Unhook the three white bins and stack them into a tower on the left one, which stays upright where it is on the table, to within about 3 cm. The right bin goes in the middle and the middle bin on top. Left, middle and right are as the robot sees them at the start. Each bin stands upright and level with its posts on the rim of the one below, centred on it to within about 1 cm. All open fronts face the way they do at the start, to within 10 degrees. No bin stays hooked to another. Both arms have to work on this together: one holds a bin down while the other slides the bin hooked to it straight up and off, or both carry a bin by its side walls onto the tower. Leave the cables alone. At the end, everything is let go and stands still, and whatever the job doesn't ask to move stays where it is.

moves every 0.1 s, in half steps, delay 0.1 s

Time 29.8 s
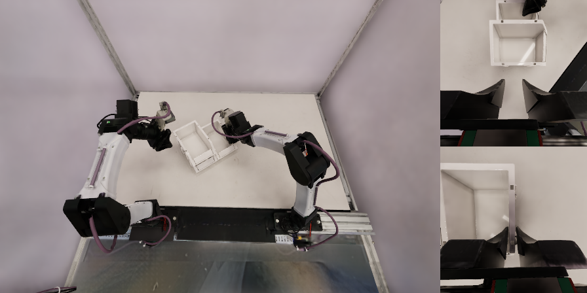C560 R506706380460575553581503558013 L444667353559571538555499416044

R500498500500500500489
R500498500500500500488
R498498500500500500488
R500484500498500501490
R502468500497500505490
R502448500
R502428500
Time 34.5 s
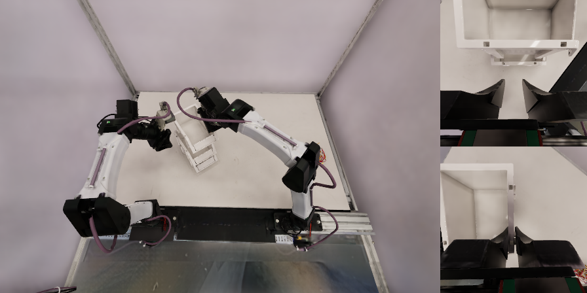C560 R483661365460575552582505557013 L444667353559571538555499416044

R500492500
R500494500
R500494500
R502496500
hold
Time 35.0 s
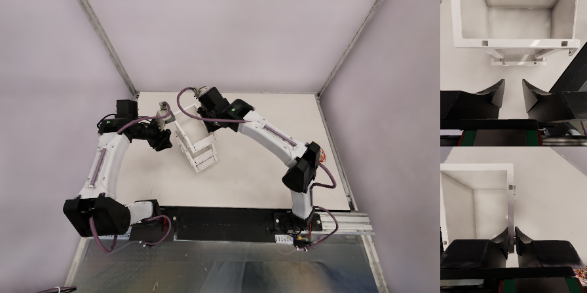C560 R483661366459575552582505557013 L444667353559571538555499416044

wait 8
R490496489503498497490
R482496483503498495490
R482496483503498495490
R485510486501500494490
R494532492500500494490
R500544500498502491490
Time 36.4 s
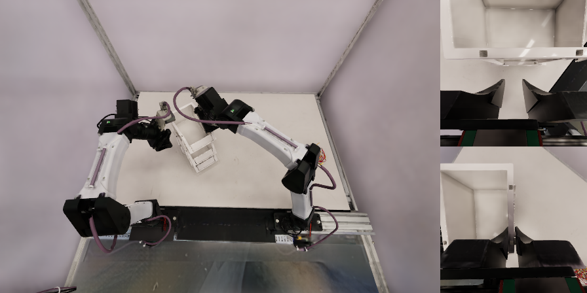C560 R481658363458573553581504559013 L444667353559571538555499416044

R502544500498502493490
R500536500500502494490
R498532501
R497530503
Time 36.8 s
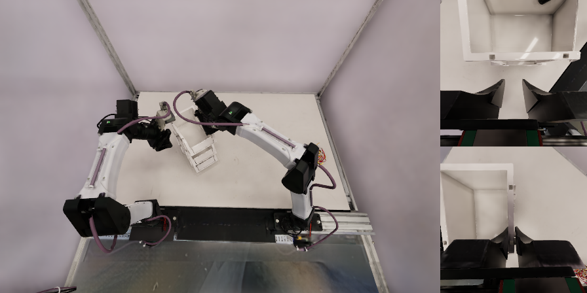C560 R481662363460575552581503559013 L444667353559571538555499416044

R498528501
R498522501
R498514501
R498508500
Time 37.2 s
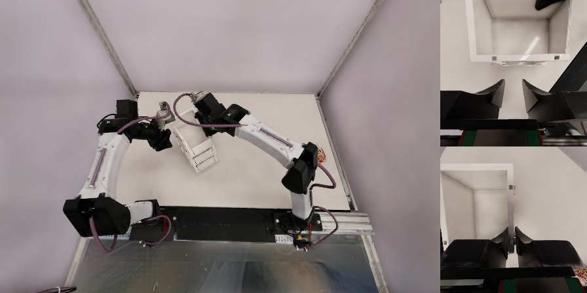C560 R481665363460576552581502559013 L444667353559571538555499416044

R498508500
R498508500
R499508498
R500508498
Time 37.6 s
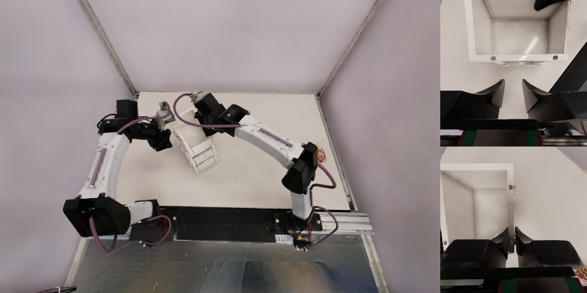C560 R481665364461576552581502558013 L444667353559571538555499416044

R499504498
hold
hold
hold
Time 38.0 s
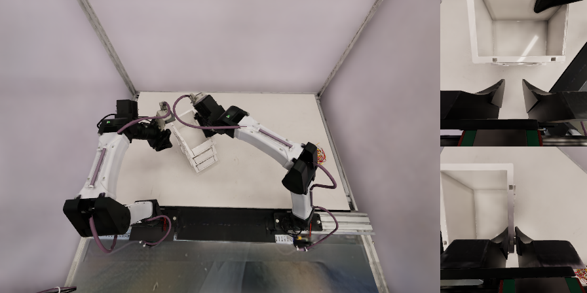C560 R481666363461575553581501558013 L444667353559571538555499416044

hold
R499502498
R497504497
R497504497500500502532
R499504498500500502532
R500504498498502500529
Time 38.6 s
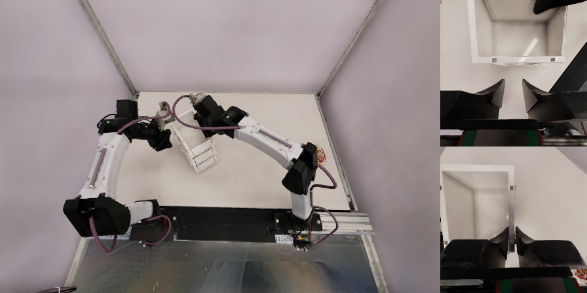C560 R480665363460574554581502558042 L444667353559571538555499416044

R503510497
R503518497495500495500
R503520497495500495500
R503518497495500495500
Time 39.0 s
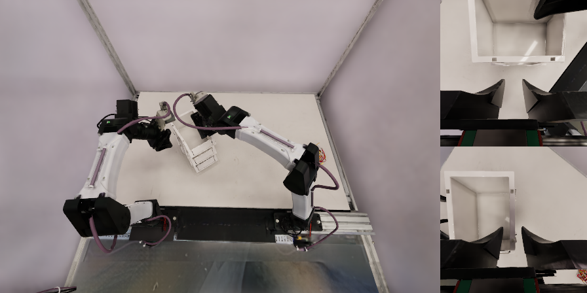C560 R480664364459573555581502558044 L444667353559571538555499416044

R509494490495500495500
R515470481495500495500
R524426469
R531390460
R546392439
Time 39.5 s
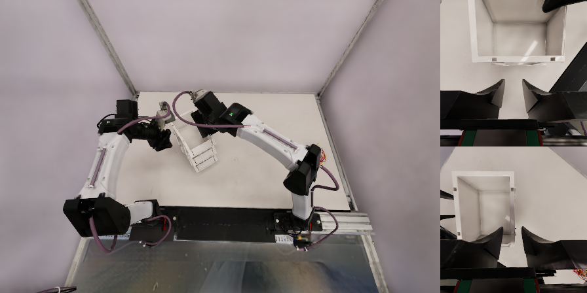C560 R481657361459574554581503558044 L444667353559571538555499416044

R563414423498500493500
R562466427493500488500
R553484443494502490500
R539496467496502493500
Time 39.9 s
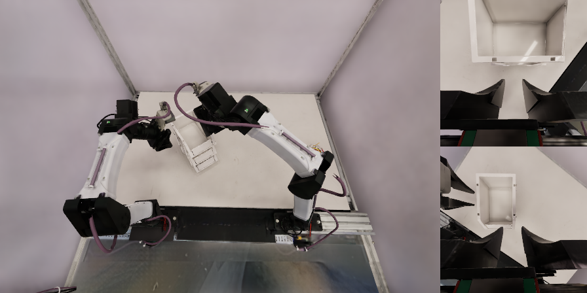C560 R487642350458573554580503559044 L444667353559571538555499416044

R530508479496504493500
R523510483498502493500
R519506480
R521500481
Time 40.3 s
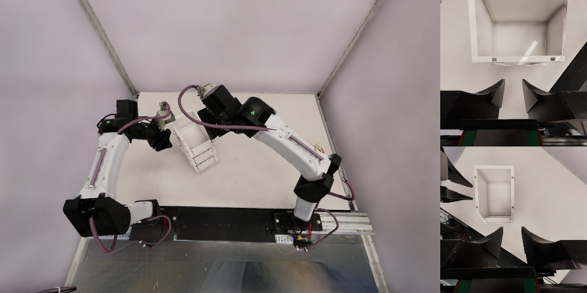C560 R490643348460575553581502558044 L444667353559571538555499416044

R518494486
R515496491
R509498496
R507504498
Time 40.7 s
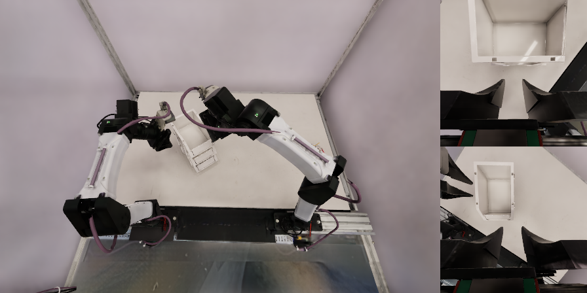C560 R492642346460574553581502558044 L444667353559571538555499416044

R507504498
R509504498
R507504498
R507502498
R504498499
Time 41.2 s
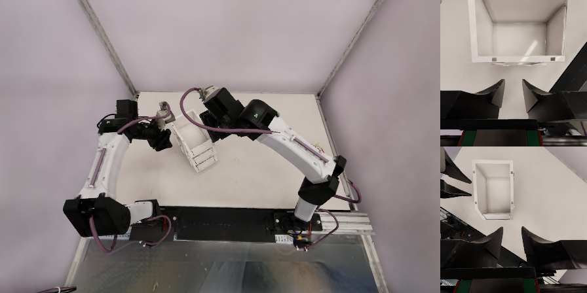C560 R492643346461575553581501558044 L444667353559571538555499416044

R502496499
hold
hold
hold
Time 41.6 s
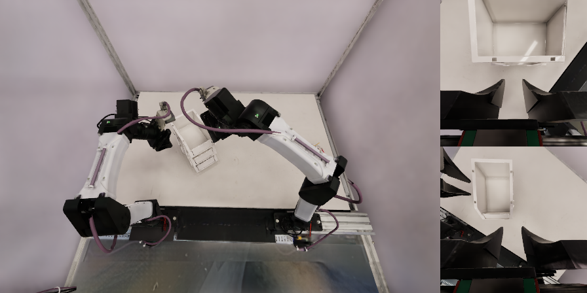C560 R493642346461575553581501558044 L444667353559571538555499416044

hold
hold
hold
hold
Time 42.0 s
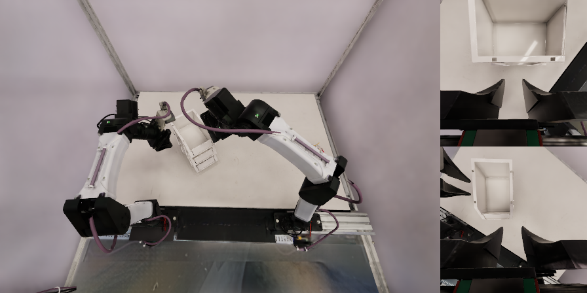C560 R493642346461575553581501558044 L444667353559571538555499416044

hold
hold
hold
hold
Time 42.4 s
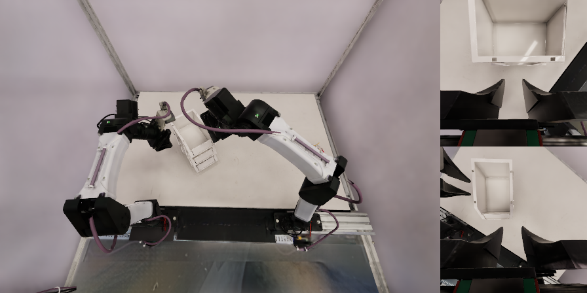C560 R493642346461575553581501558044 L444667353559571538555499416044

hold
hold
hold
